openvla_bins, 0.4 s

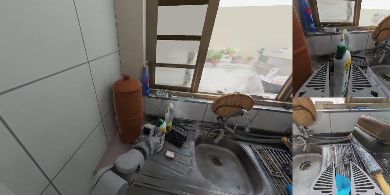R 730 351 499, 27 9 96, 94 17 -28, 43. L 66 189 677, 39 -12 91, 91 21 -36, 63. Base. Camera 700, 0 -87 -50

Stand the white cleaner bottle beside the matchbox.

128 128 128 128 128 128 93 124 124 118 129 129 126 139 128 128 128
